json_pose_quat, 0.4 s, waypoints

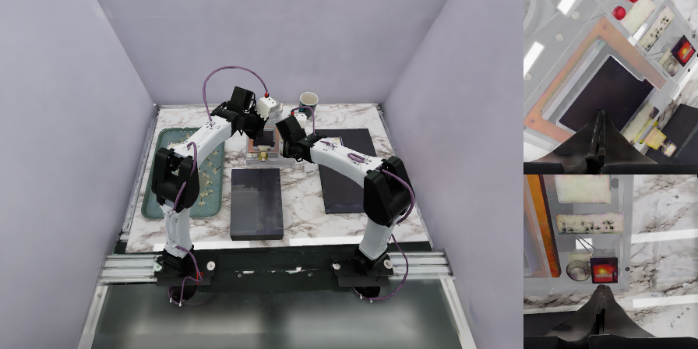R 409 -76 117, 69 -3 -72, -4 -100 1, 0. L 464 36 159, 44 -61 -66, -81 -59 1, 0. Camera -111 45 851, 49 -1 -87, -1 -100 0
{"right": {"position": [0.409, -0.076, 0.117], "rotation": [0.011, 0.927, -0.017, 0.375], "gripper": 0.000}, "left": {"position": [0.464, 0.036, 0.159], "rotation": [0.192, 0.812, -0.412, 0.365], "gripper": 0.000}}

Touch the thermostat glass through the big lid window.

{"right": {"position": [0.427, -0.074, 0.124], "rotation": [0.009, 0.924, -0.012, 0.382]}, "left": {"rotation": [0.192, 0.812, -0.412, 0.366]}}
